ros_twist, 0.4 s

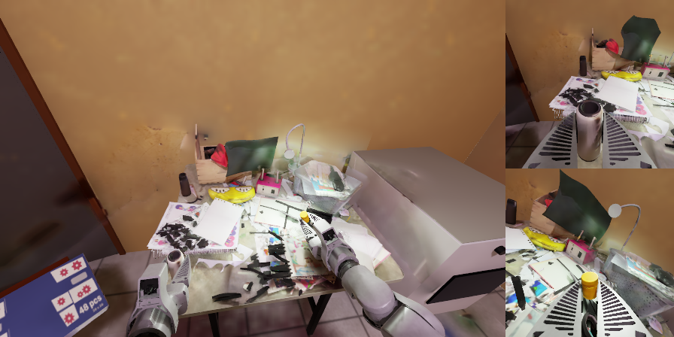R 568 -155 94, 93 22 -29, 32 -87 38, 26. L 376 244 108, 89 17 -42, 18 -98 -1, 46. Base. Camera 49 31 648, 83 1 -55, 3 -100 2

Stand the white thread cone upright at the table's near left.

right_twist: {linear: {x: -0.010, y: 0.034, z: 0.004}, angular: {x: -0.06, y: -0.02, z: 0.07}}
right_gripper: {position: 0.000}
left_twist: {linear: {x: -0.003, y: 0.013, z: -0.020}, angular: {x: -0.01, y: -0.01, z: 0.01}}
left_gripper: {position: 0.000}
cmd_vel: {linear: {x: 0.000, y: 0.000}, angular: {z: 0.000}}
